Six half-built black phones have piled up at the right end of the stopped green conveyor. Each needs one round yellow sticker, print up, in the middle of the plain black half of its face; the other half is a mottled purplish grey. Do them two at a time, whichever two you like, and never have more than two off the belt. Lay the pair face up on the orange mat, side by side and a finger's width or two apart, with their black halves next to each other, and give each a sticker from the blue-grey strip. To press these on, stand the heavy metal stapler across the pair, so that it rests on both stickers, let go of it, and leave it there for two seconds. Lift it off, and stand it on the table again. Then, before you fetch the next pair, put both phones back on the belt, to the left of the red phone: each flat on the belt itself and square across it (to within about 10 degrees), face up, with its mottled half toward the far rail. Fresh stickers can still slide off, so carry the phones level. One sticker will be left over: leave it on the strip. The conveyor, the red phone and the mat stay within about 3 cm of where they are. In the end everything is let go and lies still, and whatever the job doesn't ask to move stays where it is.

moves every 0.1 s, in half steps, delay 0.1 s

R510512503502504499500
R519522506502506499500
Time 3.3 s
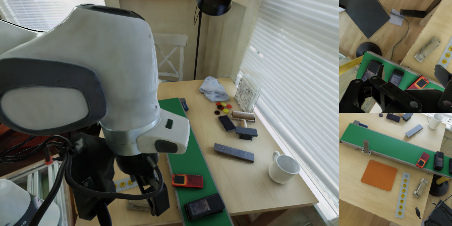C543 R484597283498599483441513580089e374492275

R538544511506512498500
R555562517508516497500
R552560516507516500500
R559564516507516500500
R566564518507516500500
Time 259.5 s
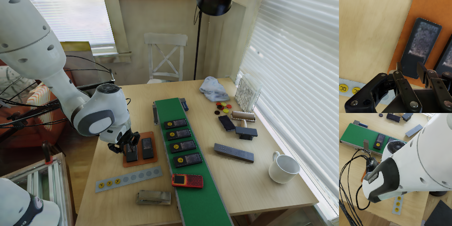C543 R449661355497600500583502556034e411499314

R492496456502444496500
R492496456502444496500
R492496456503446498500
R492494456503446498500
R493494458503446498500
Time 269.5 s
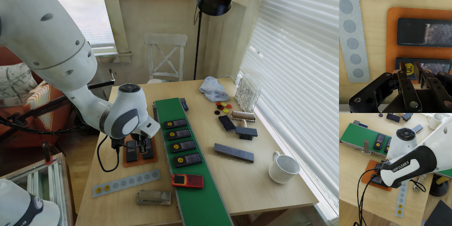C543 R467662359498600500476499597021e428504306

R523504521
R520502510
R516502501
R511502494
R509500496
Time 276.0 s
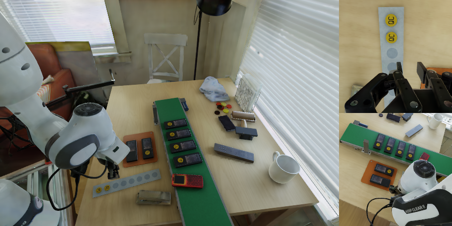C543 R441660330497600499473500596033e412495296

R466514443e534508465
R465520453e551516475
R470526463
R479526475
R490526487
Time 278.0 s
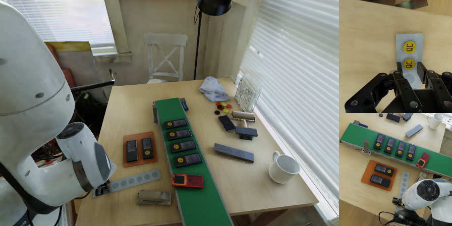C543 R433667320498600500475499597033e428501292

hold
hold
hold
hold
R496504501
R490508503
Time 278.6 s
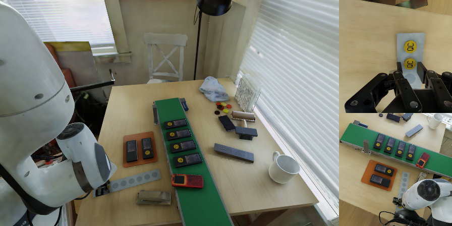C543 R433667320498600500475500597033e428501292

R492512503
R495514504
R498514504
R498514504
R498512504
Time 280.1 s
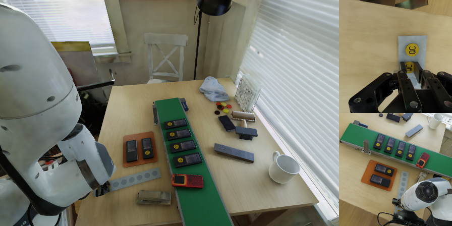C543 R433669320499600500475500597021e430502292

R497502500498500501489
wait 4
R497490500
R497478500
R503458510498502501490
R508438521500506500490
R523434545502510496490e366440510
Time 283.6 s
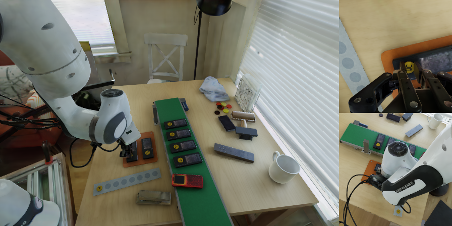C543 R450665356496600499505502600021e428503305

R515492504
R512492503
R507492502
R503494500
R502494499
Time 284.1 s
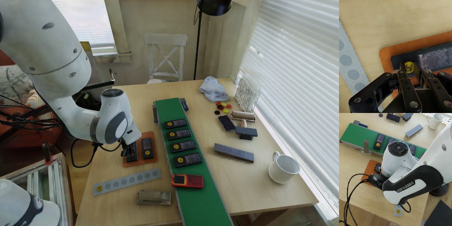C543 R452665357498600500505500600021e427503306

R500494497
R502494496
R500496497
R499496496
R496498495
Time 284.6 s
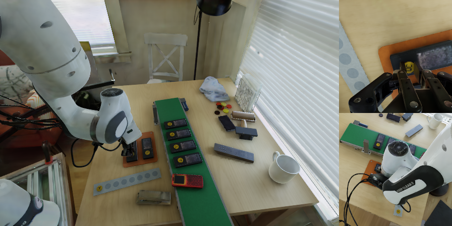C543 R453664357499600500505500600021e427503306

R496500495
R496500495
R498500497
hold
hold
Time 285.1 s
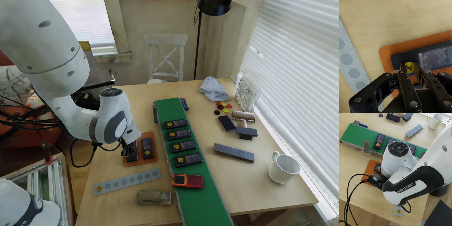C543 R452664356499600500505500600021e427503305

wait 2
R501504502
R504510502
R503510500
R498508501
R498508504
R496508505
R498508504501500502514
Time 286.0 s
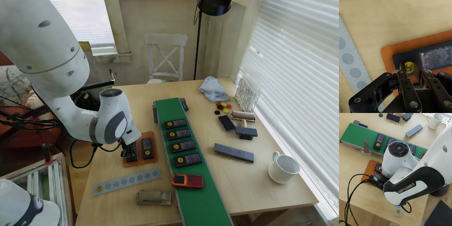C543 R452664356499600499505501600021e427503306

R498508504501500502512
R498508504501500502512
R498508504
R498506504
R499506506
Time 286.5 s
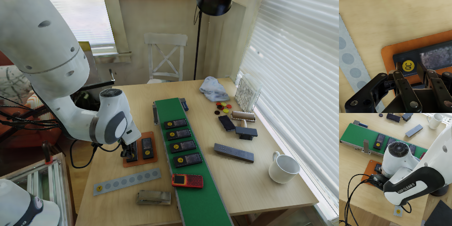C543 R452664356499600499505501600033e427503306

R499506506
R499506506
R501504504
R502502503
R505500504
R504488502
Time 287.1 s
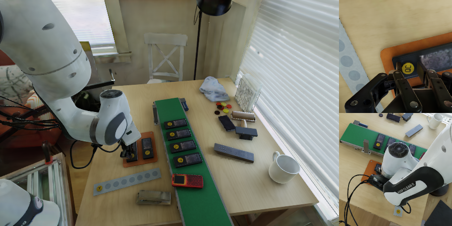C543 R452665356498600500505500600033e427503306

R504476502
R500456500
R499438496
R508422474
R514414452496496498500
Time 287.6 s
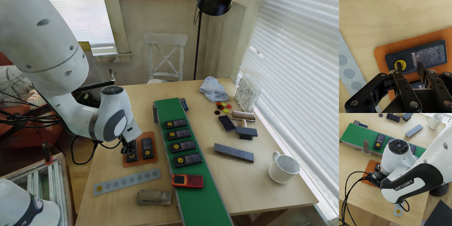C543 R453660360497600503507497600033e424501303

R523430421493496498527
R533448396492496496527
R524468405492496499524
R526480404493496500514
R527486405493494500500
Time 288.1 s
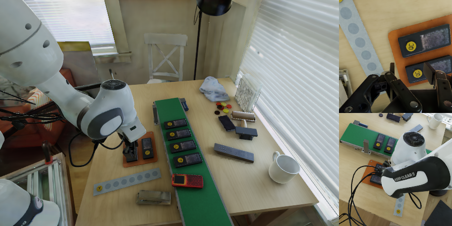C543 R460652349498600502507498600060e415496298

R531490405496494501500
R535490399496496501500
R537492395
R537490398
R538490400
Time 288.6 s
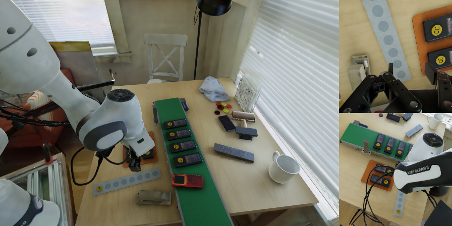C543 R468652334498600502507498600060e414495294

R538490400
R536490404
R535490409
R533490421
R527490433
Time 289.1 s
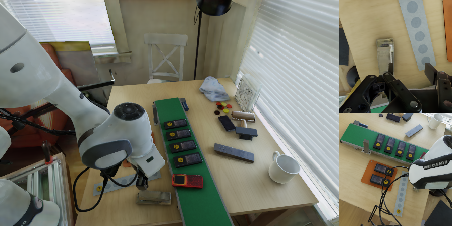C543 R477652318499600501507499600060e415495290

R519492449
R512500459
R508506467498496504500
R505512469498494504500
R504514472498494504500
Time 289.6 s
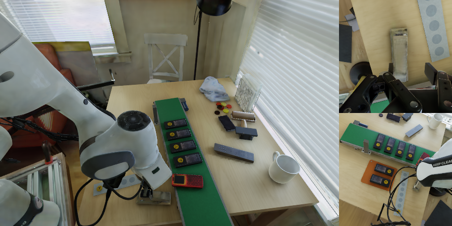C543 R480652311500600501507499600060e416495288

R503514478498496504500
R499514486
R492514493
R489514498
R488512501
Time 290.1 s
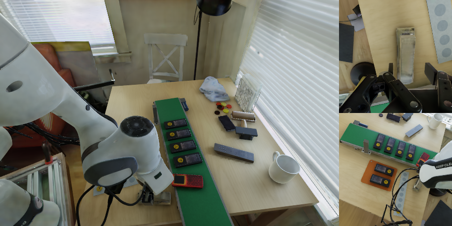C543 R480654309499600500505500600060e419496287

R490508500
R493504500
R494502499
R494500499
R496500498
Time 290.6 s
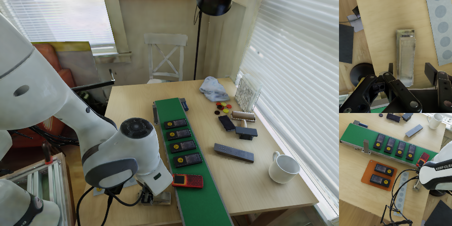C543 R480655309498600500505500600060e420497286

R496500498
R496500498
R494500499
R496500498
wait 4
R499510498
R499522498
R497538500
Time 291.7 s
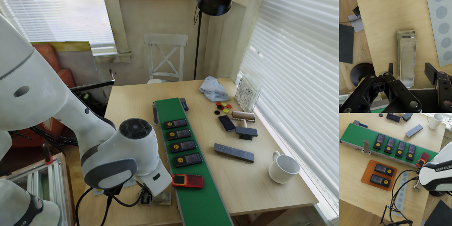C543 R479656309499600499505501600060e421497286

R497550502
R498550504
R502548506
R509536506
R512528506
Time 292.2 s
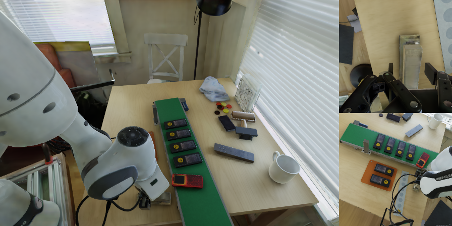C543 R477663308499600499505501600060e427500286

R514518505
R512512503
R511508502
R511506502
R511506502
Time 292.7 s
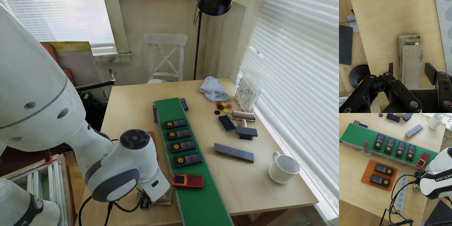C543 R478664309499600500505500600060e430502286

R508506501
R506506501501498502460
R500504500501498502460
R500502500501498502460
R499500498500498500468
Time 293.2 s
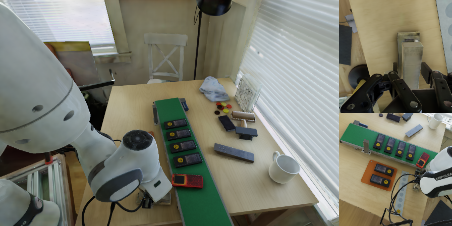C543 R479665309498600500505500600036e431502286

R499498498500498500479
R499498498500498500486
R499498498500498500486
R499498498500498500486
R499496498
R499498498
hold
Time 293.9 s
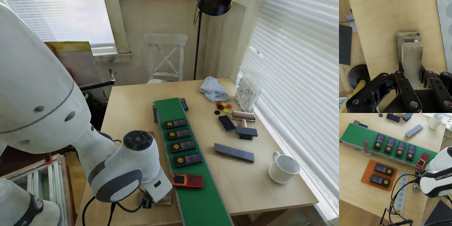C543 R479665309498600500505500600029e431503285

hold
R497486500
R497474500
R499454498
R499436496
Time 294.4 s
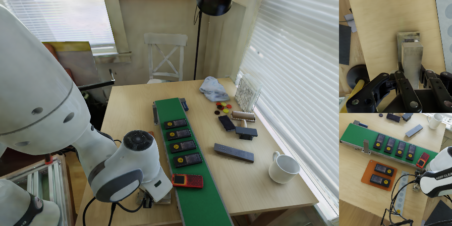C543 R479665310498600501503499600029e430502285

R494436505497500500490
R486442515496496498490
R474458542496492498490
R465472563496492498490
R470480554496494498490
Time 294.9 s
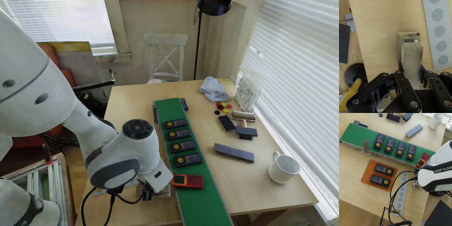C543 R478658315498600501498499600029e424499286

R472484563496498498490
R472484570496498498490
R473484575496498498490
R471484581496498498490
R471486586496498498490
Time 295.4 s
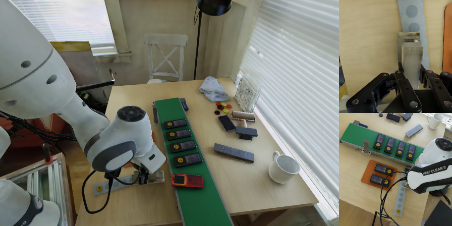C543 R472658328497600501492498600029e423498290

R476486582498498497490
R479488585498496497490
R478490591498496497490
R480492587496498498490
R480494587496498498490
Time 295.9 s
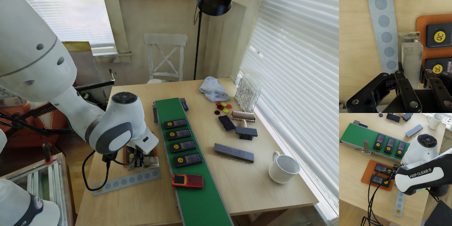C543 R466656343498600501486499599029e422498295

R484496579497498500490
R487498570499498498490
R492500556
R493506545499500498490
R496512535
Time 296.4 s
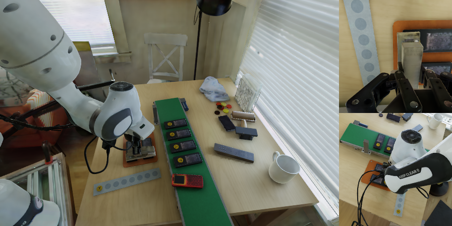C543 R462656354498600501482499598029e423499299

R498514531497502500490
R500516527
R502514523497502500490
R504514515
R505516506
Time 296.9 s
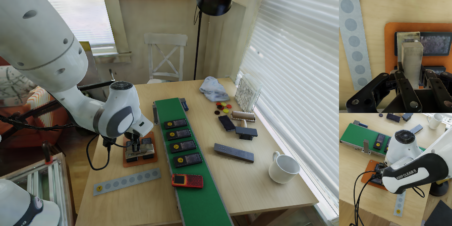C543 R461659357498600500479499598029e426501301

R507516502499506498490
R506510505499506498490
R507506510500506497490e499504518
R507502512500506497490
R505500514500506497490
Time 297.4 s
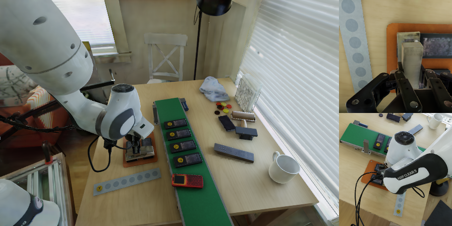C543 R461661356497600499479500598029e428502302

R505498516500506497490
R505498514503506498490
R504498512502506499490
R502498509
R501498504
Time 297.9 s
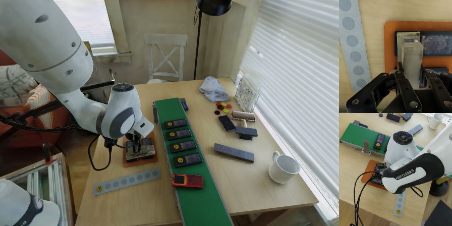C543 R461661358498600499481500598029e427502303

hold
hold
hold
hold
hold
R499500498500500500527
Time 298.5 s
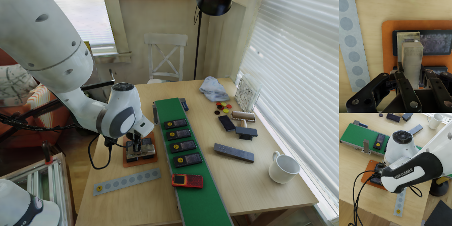C543 R462660358498600500481500598029e427502303

R499500498500500500527
R499500498500500500527
R498500497500500500517
R498500497500500500508
R498500497
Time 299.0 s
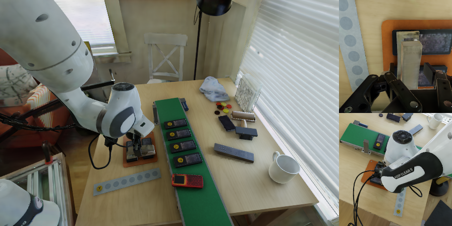C543 R462660358498600500482500598056e427502303

R498500497
R498500497
R498500497
R498500497
R498500497
R498500497
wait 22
R500500500500500500460
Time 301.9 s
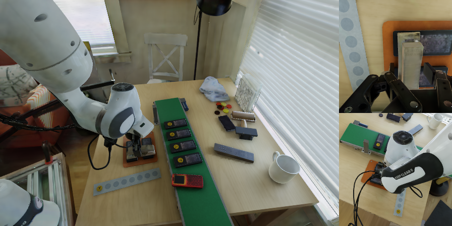C543 R461660358498600500482500598056e427502303

R500500500500500500460
R500500500500500500461
R500500500500500500472
R500500500500500500483
R500502500500500500486
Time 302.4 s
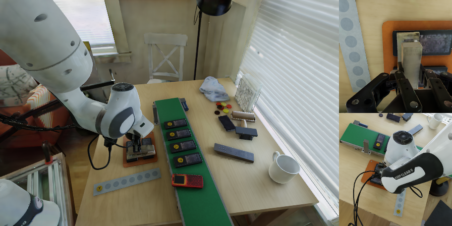C543 R461660358498600500482500598029e427502303

R500502500500500500486
R500502500500500500486
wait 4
R500490500
R500478500
R500460500
R500444500
R500446497
R501456494
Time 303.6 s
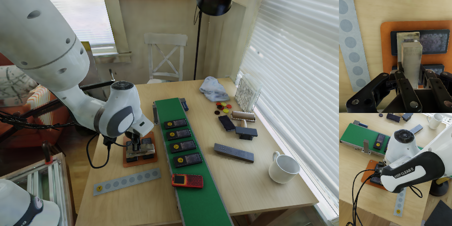C543 R461657359498600501484498599029e425501301

R506470481496498498490
R509480468497500500490
R518484444497504502490
R528484427498508501490
R525484439
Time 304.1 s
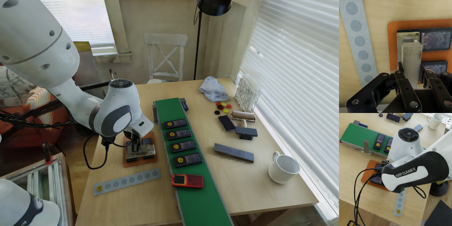C543 R463655352498600500487500599029e421498299

R528482434499504498490
R529482431500504497490
R530482430500504497490
R536484421500504497490
R540484416500506497490
